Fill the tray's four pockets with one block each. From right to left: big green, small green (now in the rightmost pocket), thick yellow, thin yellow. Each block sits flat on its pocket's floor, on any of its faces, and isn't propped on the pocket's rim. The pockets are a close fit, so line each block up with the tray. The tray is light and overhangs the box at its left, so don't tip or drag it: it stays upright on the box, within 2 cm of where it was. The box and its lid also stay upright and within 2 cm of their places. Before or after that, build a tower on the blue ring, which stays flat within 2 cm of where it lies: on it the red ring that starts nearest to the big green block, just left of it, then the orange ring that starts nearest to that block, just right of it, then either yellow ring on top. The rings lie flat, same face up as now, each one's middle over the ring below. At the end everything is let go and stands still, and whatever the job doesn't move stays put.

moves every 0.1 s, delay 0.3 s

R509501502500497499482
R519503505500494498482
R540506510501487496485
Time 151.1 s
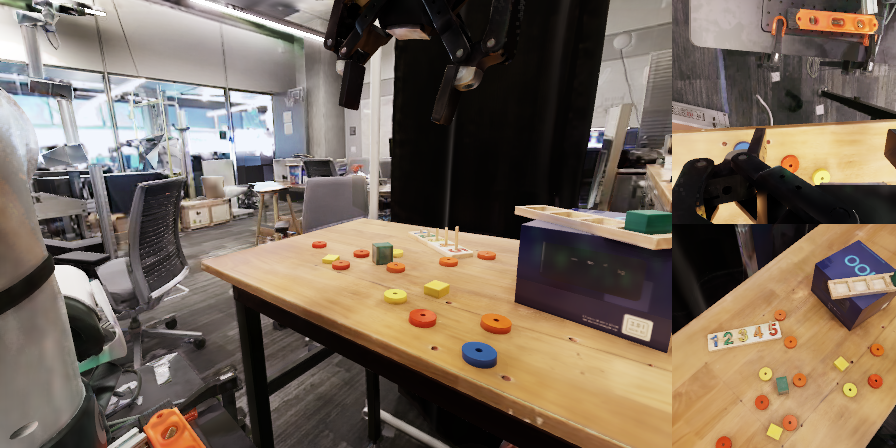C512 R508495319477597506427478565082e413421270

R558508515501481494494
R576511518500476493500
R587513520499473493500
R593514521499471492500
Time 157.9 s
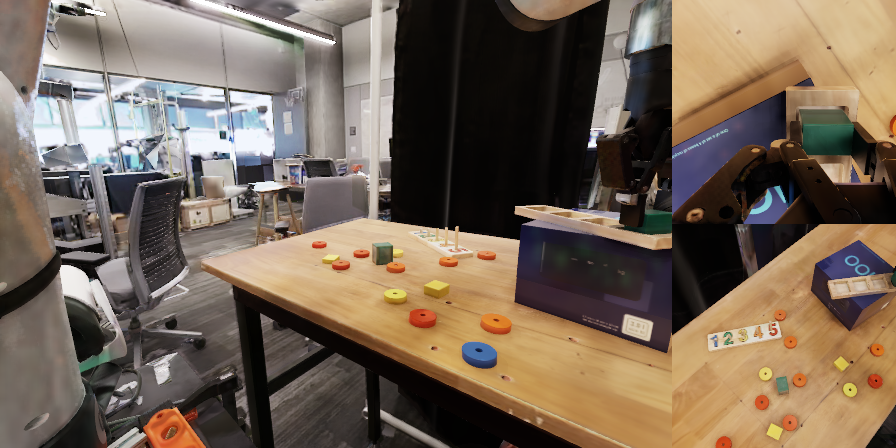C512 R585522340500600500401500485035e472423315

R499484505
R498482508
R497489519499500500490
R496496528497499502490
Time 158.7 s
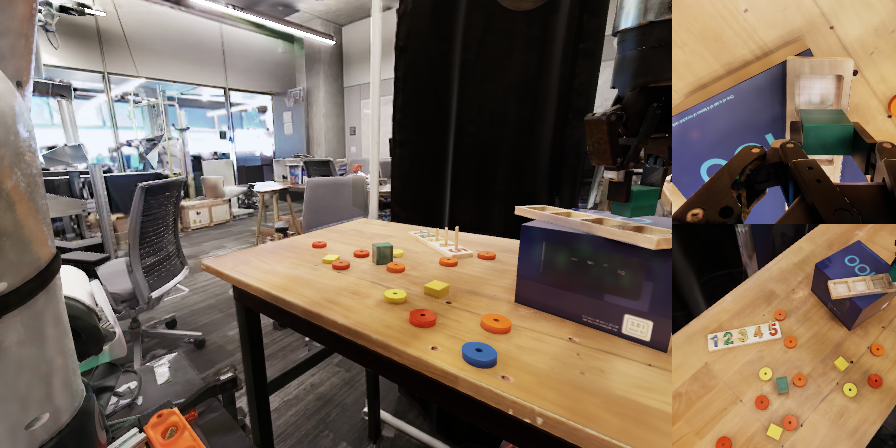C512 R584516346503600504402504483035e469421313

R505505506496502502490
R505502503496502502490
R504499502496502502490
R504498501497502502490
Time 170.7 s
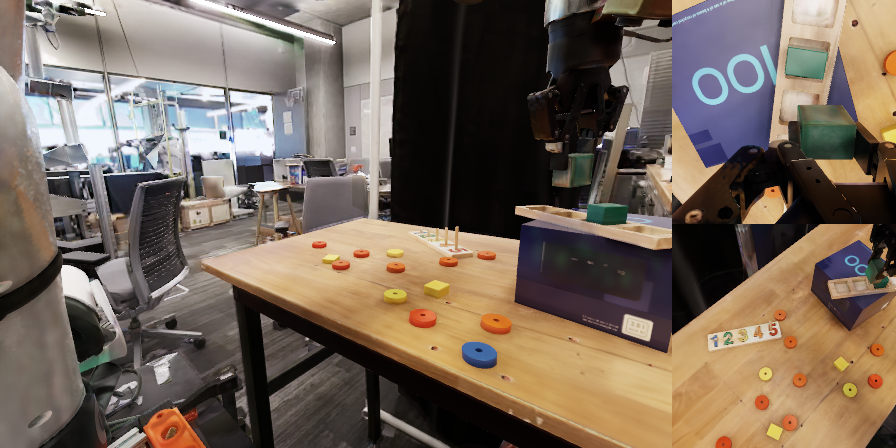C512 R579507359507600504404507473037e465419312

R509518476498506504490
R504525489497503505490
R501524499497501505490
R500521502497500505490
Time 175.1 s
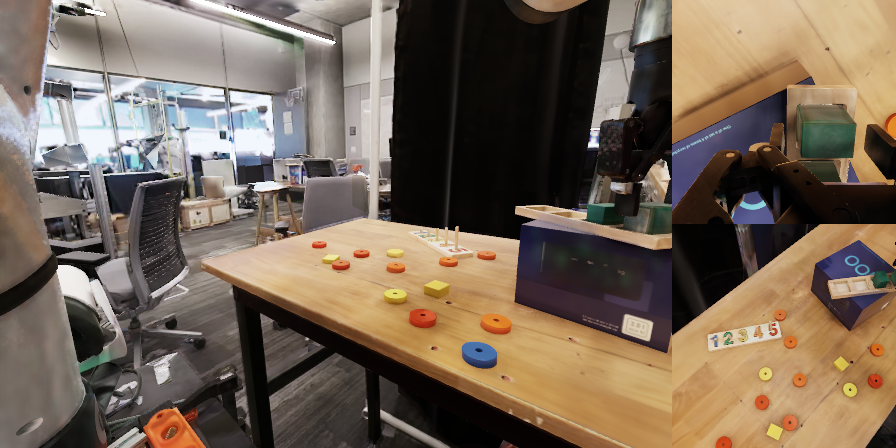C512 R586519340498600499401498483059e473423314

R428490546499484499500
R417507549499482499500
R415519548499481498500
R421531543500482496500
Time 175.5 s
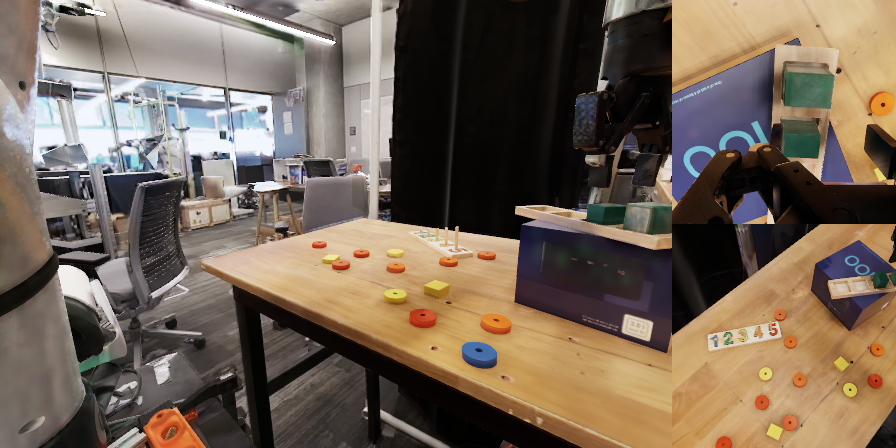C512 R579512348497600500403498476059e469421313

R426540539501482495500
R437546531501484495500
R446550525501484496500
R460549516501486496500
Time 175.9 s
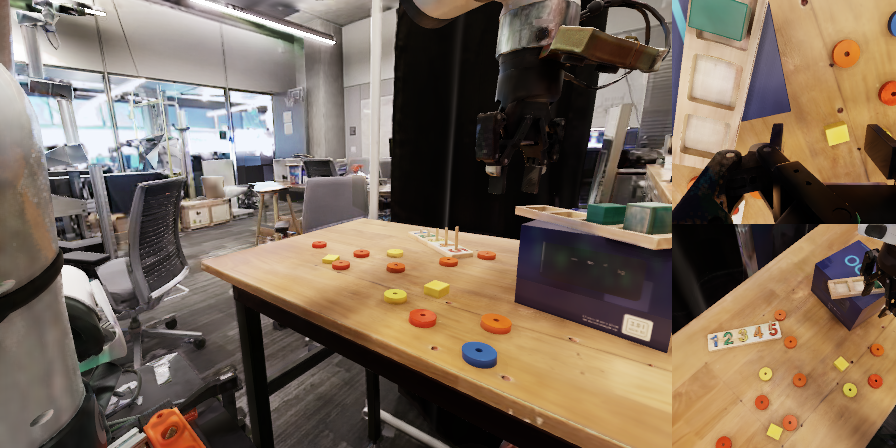C512 R557518365496600499410496456059e459417310

R471548510501487496500
R482542505501489496500
R489538503501490496500
R494529502501492497500
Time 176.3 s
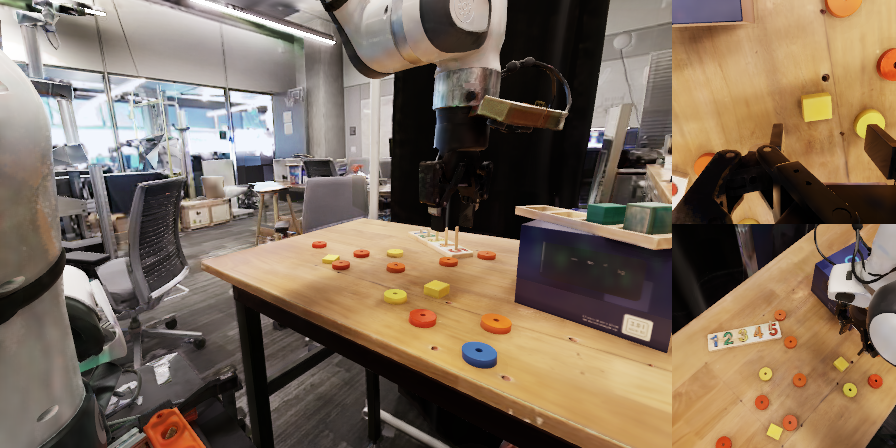C512 R540534375497600499418497442059e456417311

R496522503501494497500
R497513503502496497500
R497507504502498497500
R496503503502499498500
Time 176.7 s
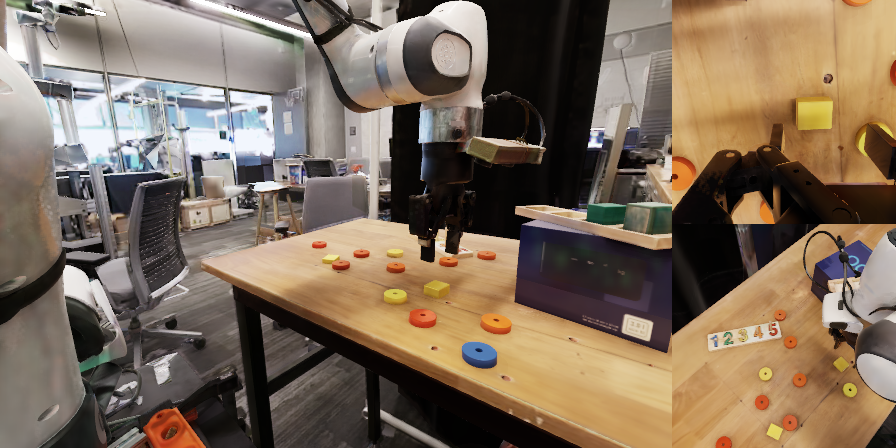C512 R538544374498600498423497436059e458418314

R496501503502499498500
R496501503502499498500
R496501503502499498500
R495501502
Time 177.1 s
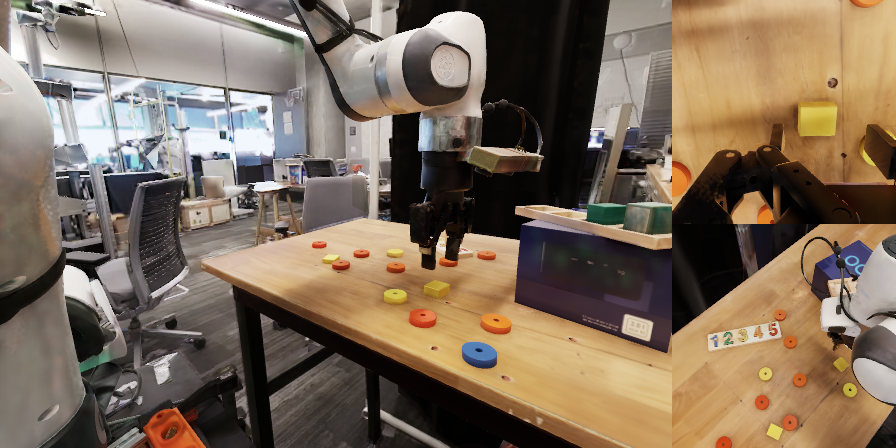C512 R539545375498600498424497435059e459418315

R495500501
R496499500
R498497499
R499496498
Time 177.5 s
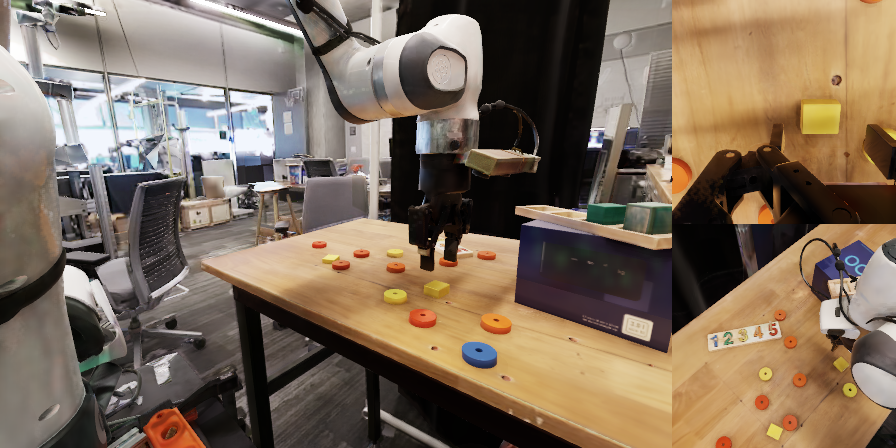C512 R538546376499600499425499434059e458418315

R500497498
R500498498
R500500499
hold
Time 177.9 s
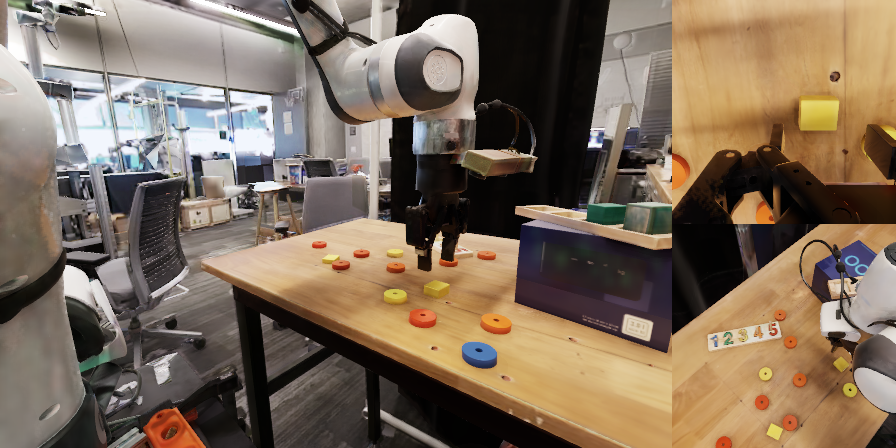C512 R537546376500600500425500434059e458418314

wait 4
R501507500
R501512499
R501512500
R502515501
R503515502
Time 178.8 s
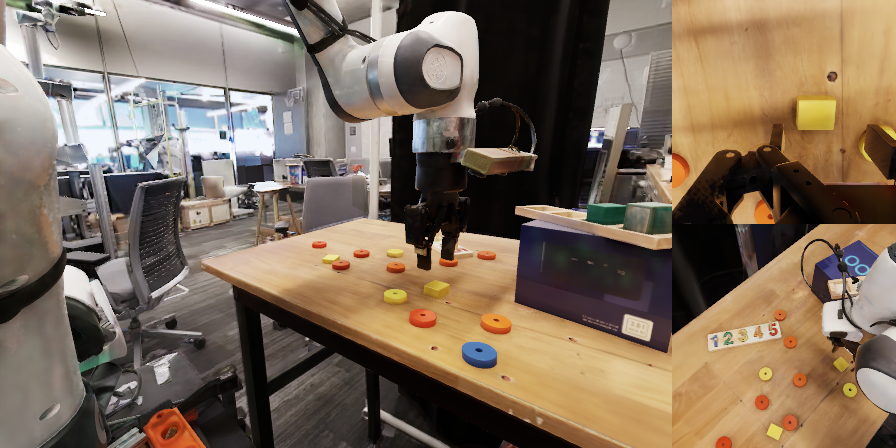C512 R537545375500600500425500434059e457417314

R503516502
R503515502
R503515502
R503514502
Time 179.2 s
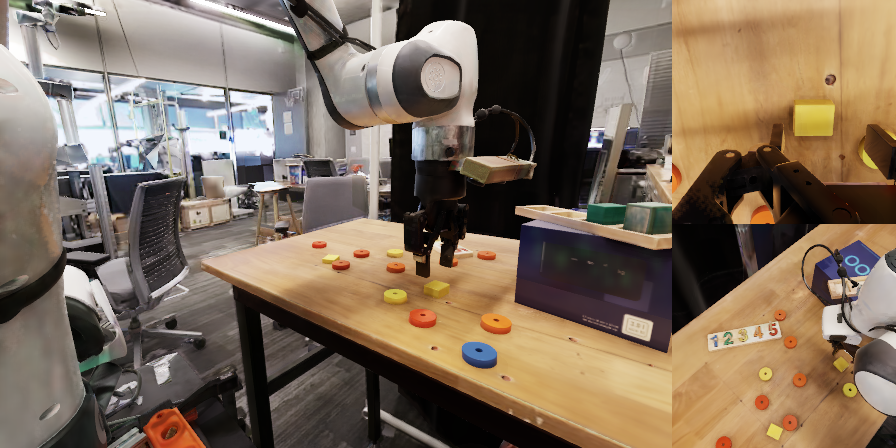C512 R537548375499600500424499434059e458418315

R503511503
R503508503
R503505503
R503504503
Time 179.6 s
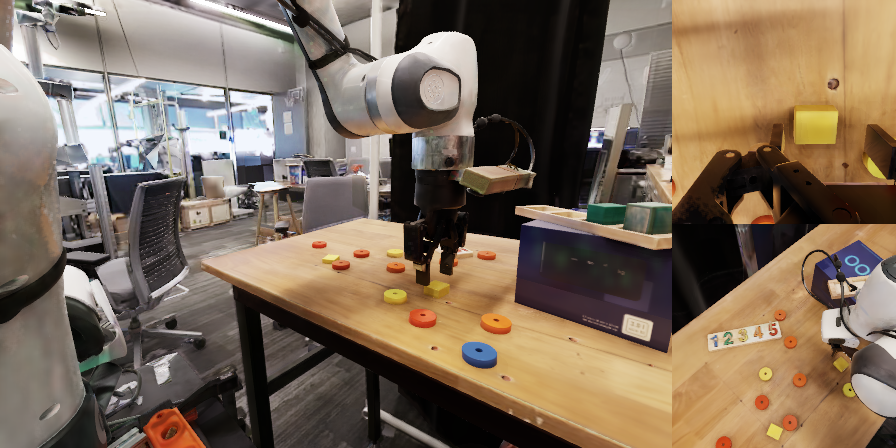C512 R537552374499600499424499435059e459419316

R503504503
R503504503
R502503502
R502502502
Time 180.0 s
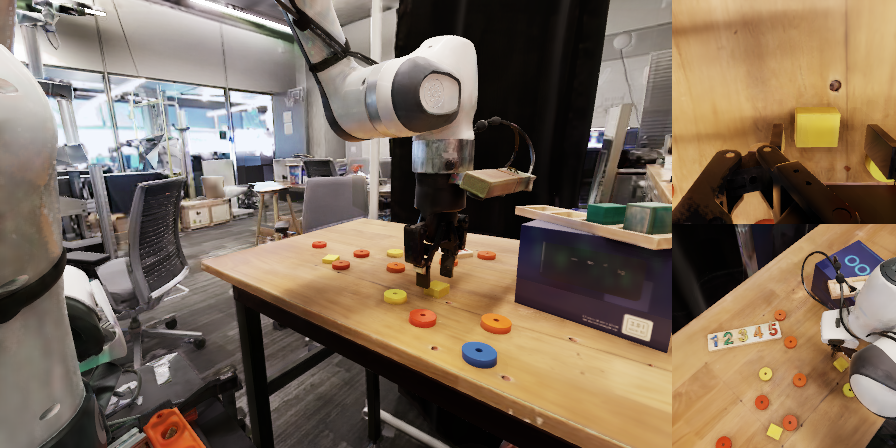C512 R537552375500600500424499434059e460419317

R501501502500500500460
R501500502500500500460
R502500501500500500460
R502500500500500500460
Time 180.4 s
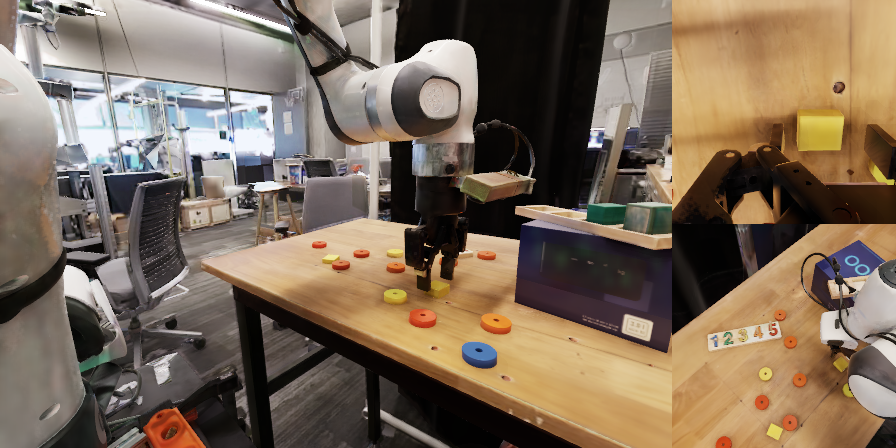C512 R537554375500600500425500434058e460419318

R501501499500500500462
R500501499500500500468
R500501499500500500468
R500501499500500500468
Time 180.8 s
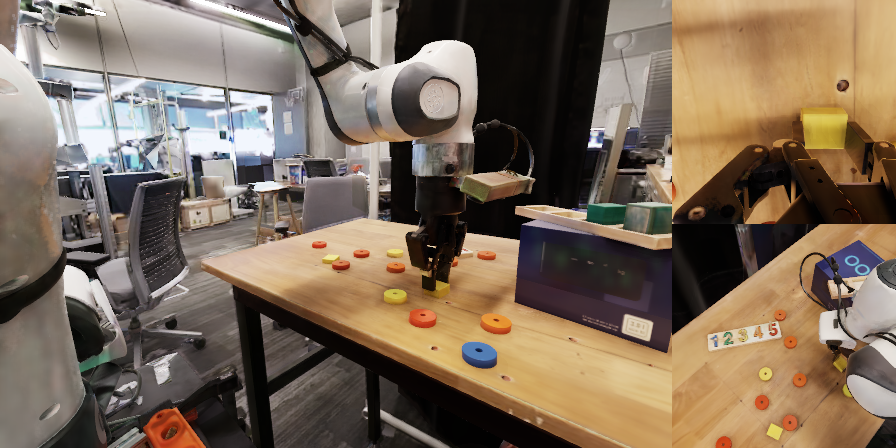C512 R537554375500600500425500434032e461419318

hold
R500492499
R500483499
R504463498500504500490
R506445496500508500490
R515427492499514501490
R524418487499518501490
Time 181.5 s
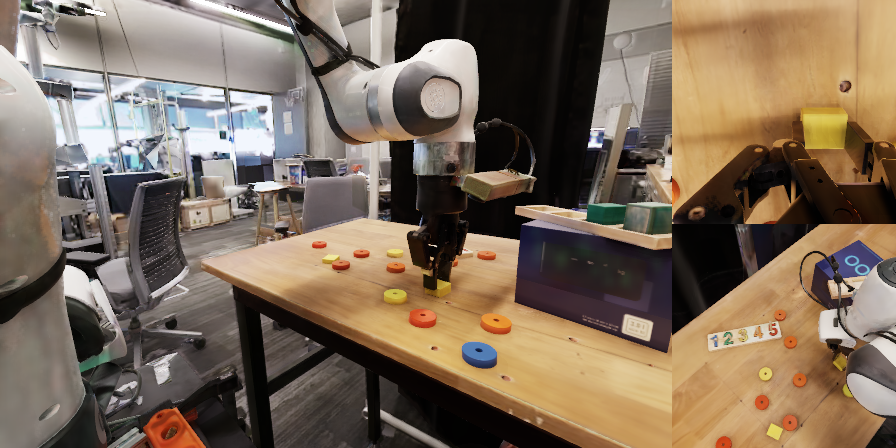C512 R539552376501600501425501434032e460419317

R536419482498520500490
R544424479497521500490
R550438478497521500490
R554449479496521501490
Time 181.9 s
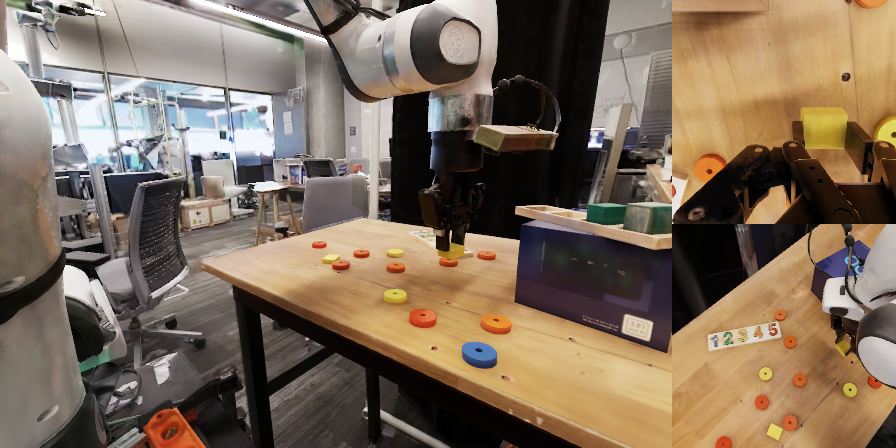C512 R545535376500600503417502444032e458417313

R556466481496519501490
R557480484496518502490
R552497489496516502490
R546507491497515503490
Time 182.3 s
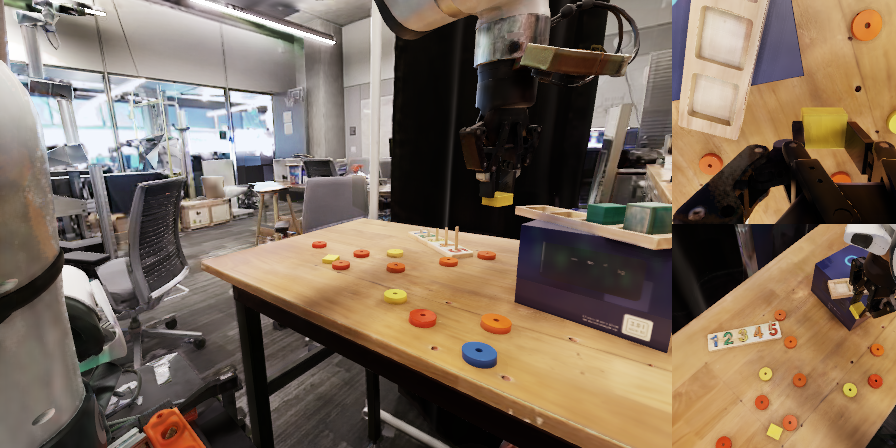C512 R560515371502600504408503460032e459417310

R536514494497513503490
R528515496497511502490
R518512497497509502490
R511507498498507502490
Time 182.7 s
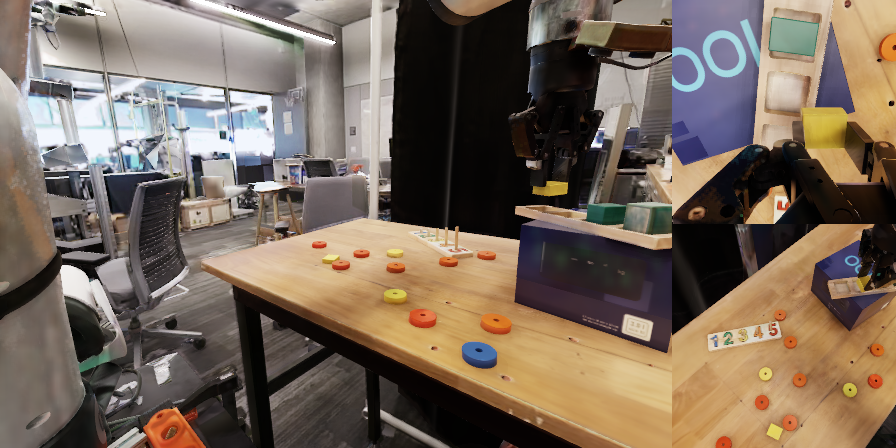C512 R576514366502600503403503475032e467421316

R506501499499506501490
R502497499499505501490
R500495499499504501490
R499495499499503501490
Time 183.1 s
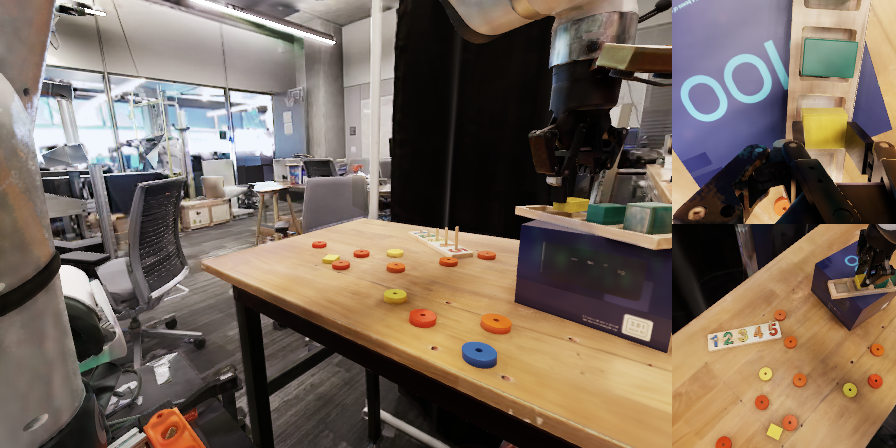C512 R581519366501600502402502480032e472425319

R498496499498503501490
R498496498498503501490
R497499498498502501490
R497502498
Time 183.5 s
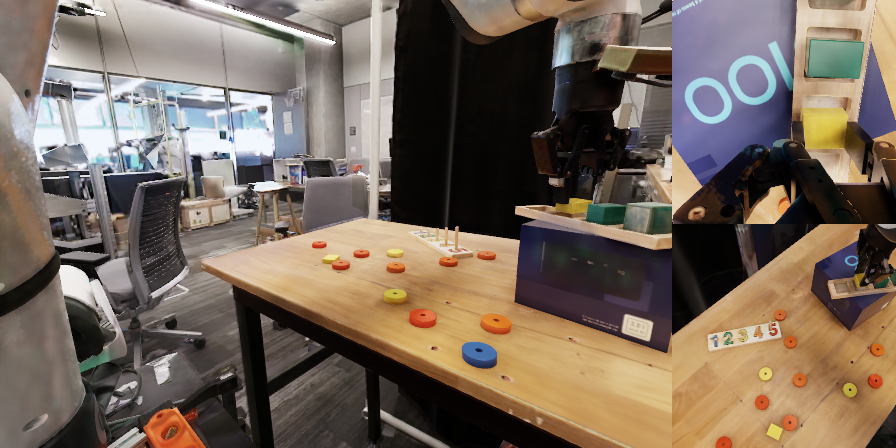C512 R582519366502600502402502481032e473425320

R497505499498501502490
R497507499
R498508499
R498508500
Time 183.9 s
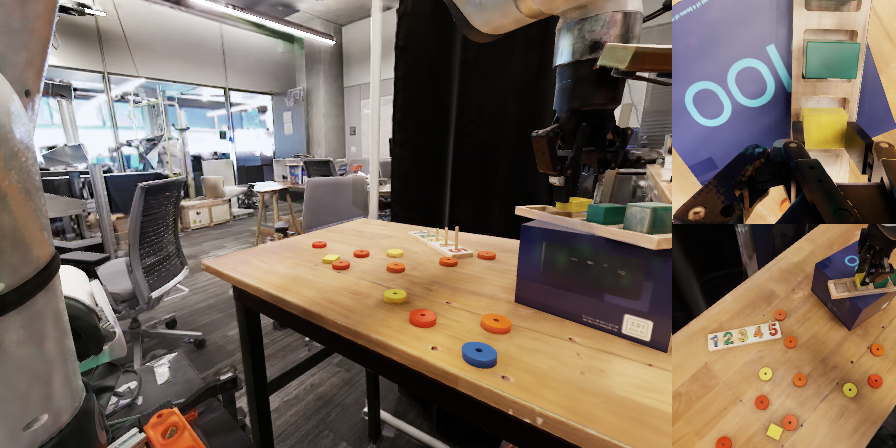C512 R582519366501600501401501483032e473425320

R498508500
R499508501
R499505501
R499503501
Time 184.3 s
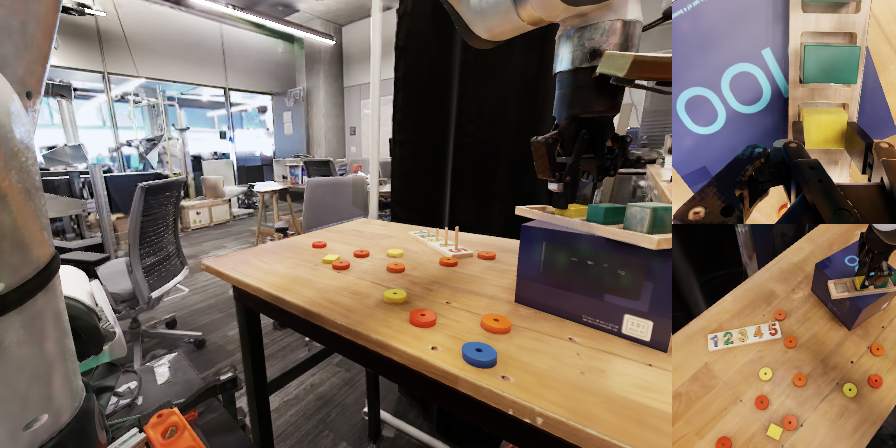C512 R581522365499600500401499483032e474426321

R499502501
hold
hold
hold
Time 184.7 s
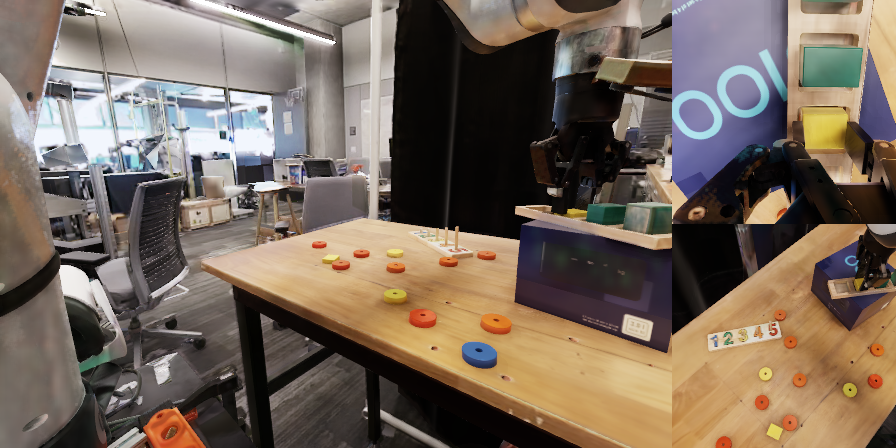C512 R581523365499600500401499483032e474426321

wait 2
R500500501500500499516
R500499501500500499516
R500499500500500500516
R499499499500500500510
R499489499
R499480499
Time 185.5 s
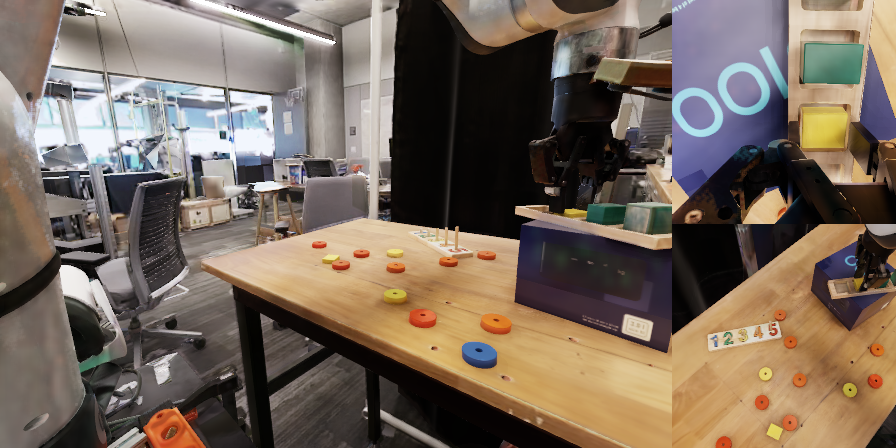C512 R581523366499600500401499483041e474426321

R484474509500495500500
R467471518500491500500
R445482529499485501500
R429494534498479501500
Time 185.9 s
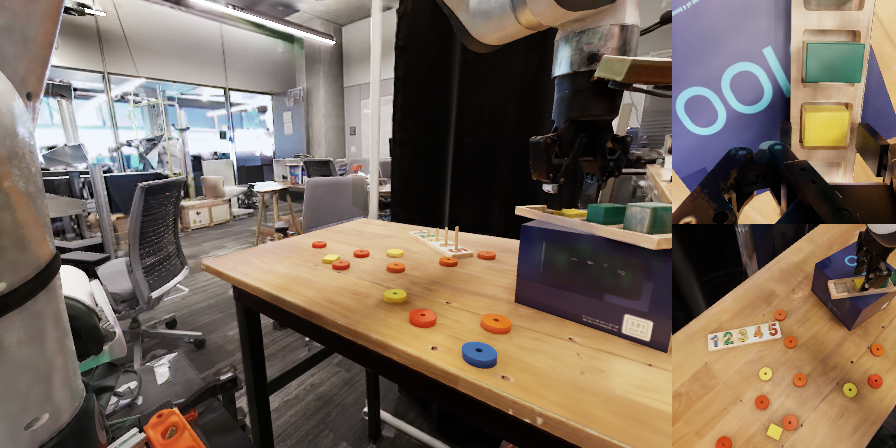C512 R582521366500600500401500483048e473425321

R420507534498476501514
R419515533498474500514
R422519531499474499512
R425521530499474499500
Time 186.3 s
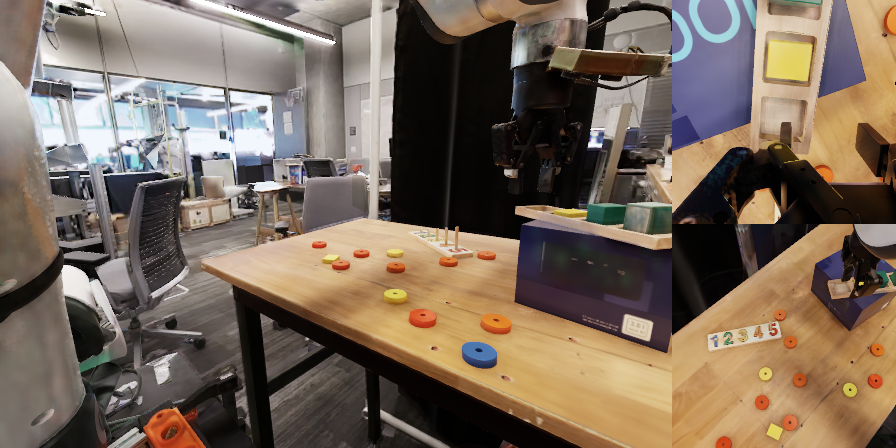C512 R569517377499600501404500472048e467423320

R427522530500474498500
R429522530500473498500
R431523531500473498500
R432523531500473498500
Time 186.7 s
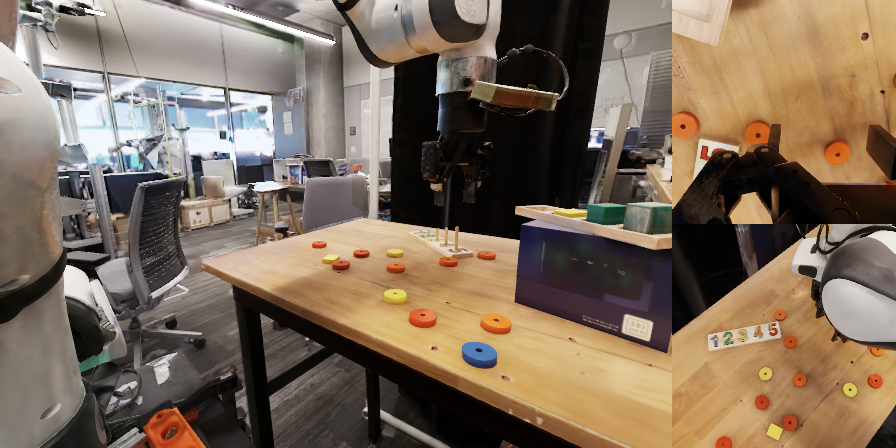C512 R546525391498600500413498450062e460419318

R436523530500474497500
R439523529500475497500
R445521526500477497500
R451520525500478498500
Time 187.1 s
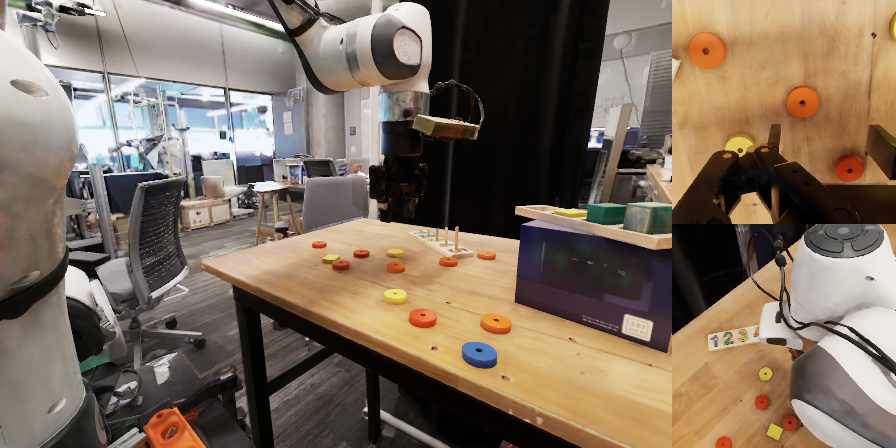C512 R521534404498600500430498429062e455418320

R460519522499480498500
R467518520499482498500
R475516517499485498500
R481514515500487498500
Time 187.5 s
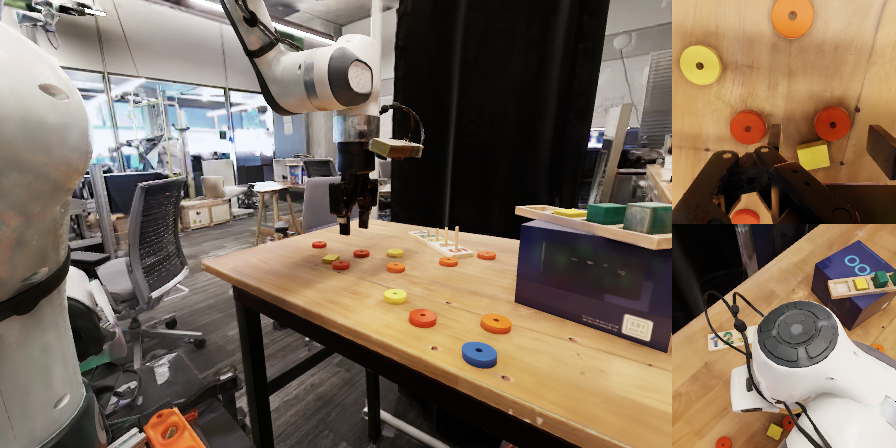C512 R505540412498600500443499418062e452418322

R488510511500489498500
R492507507500491498500
R497504504500493498500
R501501502500494498500
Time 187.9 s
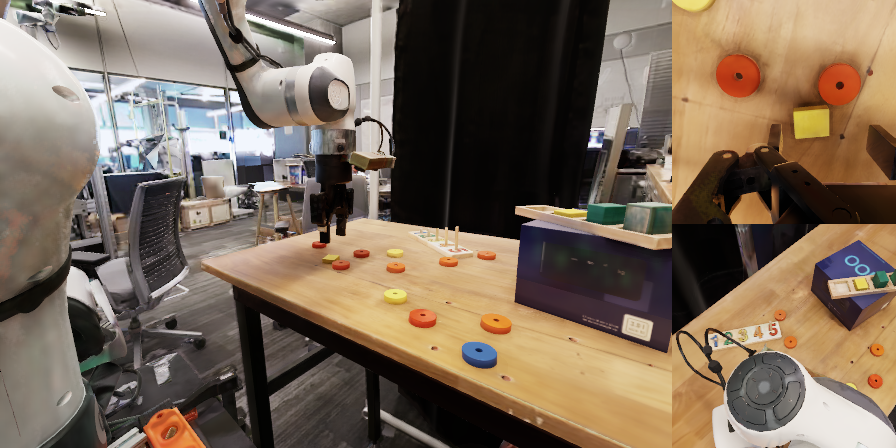C512 R495546418498600500454499411061e451420326

R503500500499495498500
R503499500499496498500
R503499500499496498500
R503499500499496498500
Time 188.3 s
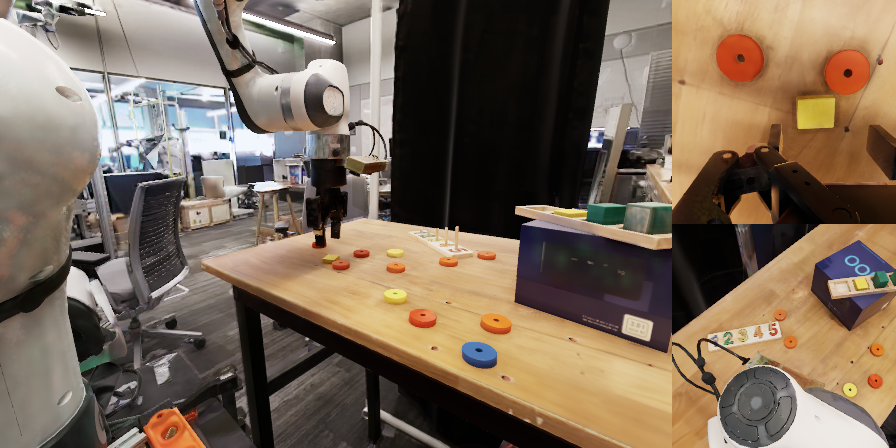C512 R493547419498600500457500410061e451420327

R502499500500497499500
hold
R502499500
R503499500
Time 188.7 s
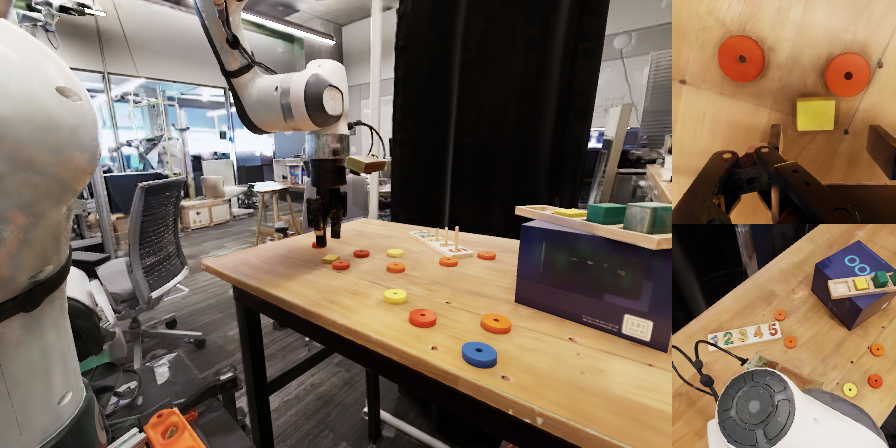C512 R493547419500600500459500409061e451420327

R502499500
hold
hold
hold
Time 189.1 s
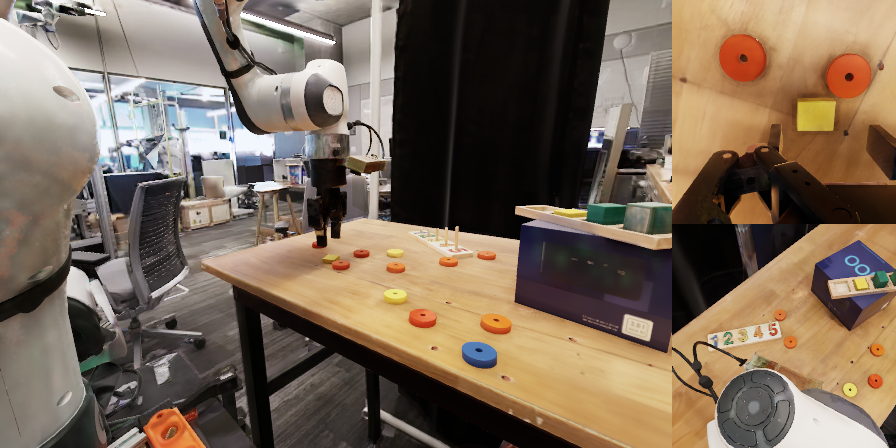C512 R494547419500600500460500408061e452420327

hold
R500506501
R500511501500499500500
R500515500
R500518500
R500517499
